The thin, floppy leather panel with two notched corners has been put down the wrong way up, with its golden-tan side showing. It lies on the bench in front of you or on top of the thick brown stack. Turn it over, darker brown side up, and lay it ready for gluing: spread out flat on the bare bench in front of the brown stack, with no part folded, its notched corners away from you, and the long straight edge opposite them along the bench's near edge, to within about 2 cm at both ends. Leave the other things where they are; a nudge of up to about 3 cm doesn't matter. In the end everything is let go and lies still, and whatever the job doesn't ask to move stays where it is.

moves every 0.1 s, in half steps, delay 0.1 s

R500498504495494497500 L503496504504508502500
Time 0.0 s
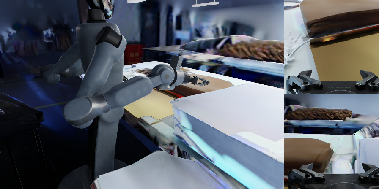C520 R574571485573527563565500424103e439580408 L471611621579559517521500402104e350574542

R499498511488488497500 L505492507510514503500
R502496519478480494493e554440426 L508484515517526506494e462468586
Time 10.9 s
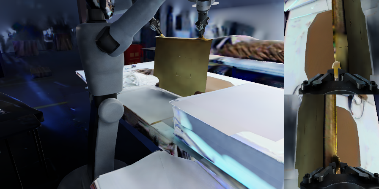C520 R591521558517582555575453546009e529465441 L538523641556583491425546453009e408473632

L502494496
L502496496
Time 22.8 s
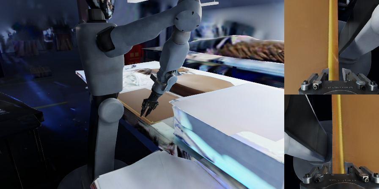C520 R497629500457588518581529550031e539494428 L445630582496588454419470450030e379505636

R508458497500500500525 L501456512500500500525
R519414494500500500525 L504412520500500500525
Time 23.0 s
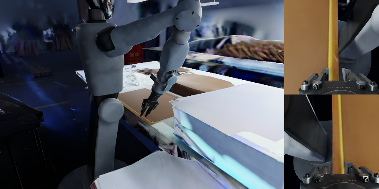C520 R497626499456588517581530550037e537492425 L444627583496588453419469450037e379500635

R533406496501500498540 L510408534503500499540
R539422492501500498529 L511422537501500498529
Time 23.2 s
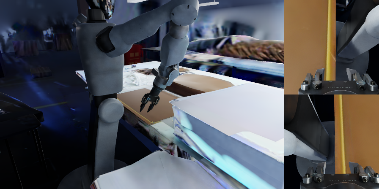C520 R500616498456588517581530551060e532487421 L444617586496588453419470450060e380491632

R546430489501502498540 L510430543501500498540
R550432489501502498531 L511432550503500499530
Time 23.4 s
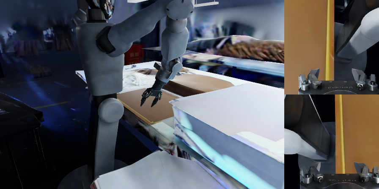C520 R503609497456588517581530551083e528483417 L445610590496588453419469450083e379484629

R536460495502502496520 L511460532501500498520
R518488500502502496507 L508488515501500498507
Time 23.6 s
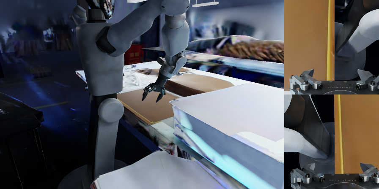C520 R508604496457589518581529550102e525481415 L446605594496589454419470450102e379481627

hold
hold
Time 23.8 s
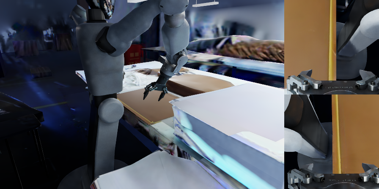C520 R508604496457589518582529550103e524481414 L446605594496589454419470450103e378481627

hold
hold
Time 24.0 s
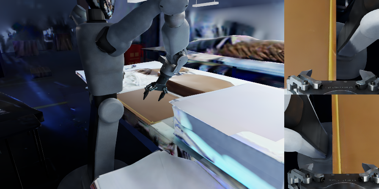C520 R508604496457589518582529550103e524481414 L446605594496589454419470450103e378481627

hold
hold
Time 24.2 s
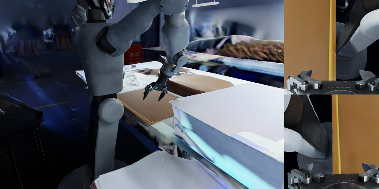C520 R508604496458589518582529550103e524481414 L446605594496589454419470450103e378481627

hold
hold
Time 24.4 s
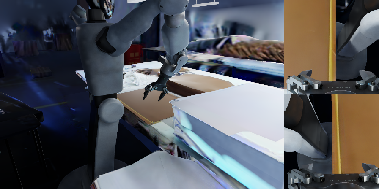C520 R508604496458589518582529550103e524481414 L446605594496589454419470450103e378481627

hold
hold
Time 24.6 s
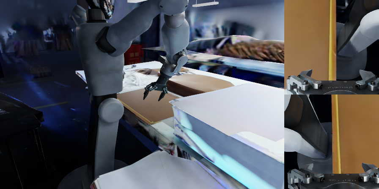C520 R508604496458589518582529550103e524481414 L446605594496589454419470450103e378481627

hold
hold
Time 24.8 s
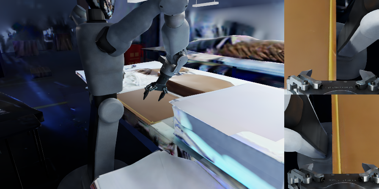C520 R508604496458589518582529550103e524481414 L446605594496589454419470450103e378481627

hold
hold
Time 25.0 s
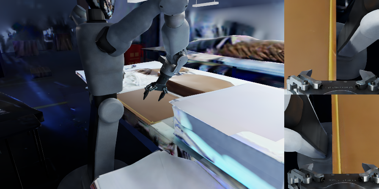C520 R508604496458589518582529550103e524481414 L446605594496589454419470450103e378481627

done
